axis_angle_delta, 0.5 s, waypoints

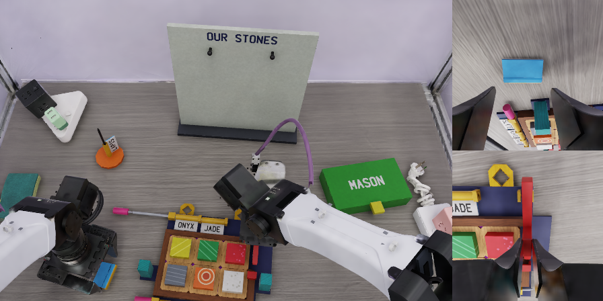R 296 -68 67, 41 -5 -91, -11 -99 0, 10. L 234 243 40, 2 7 -100, 96 -27 0, 65. Camera -11 2 861, 54 -1 -84, -1 -100 1

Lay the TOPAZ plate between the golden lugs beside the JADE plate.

right position: -0.4 0.0 -0.8; rotation: 0.33 0.94 -0.01 1.4; gripper: 0.0
left position: 0.0 0.0 0.9; rotation: 0.05 -0.03 -1.00 10.8; gripper: 6.5
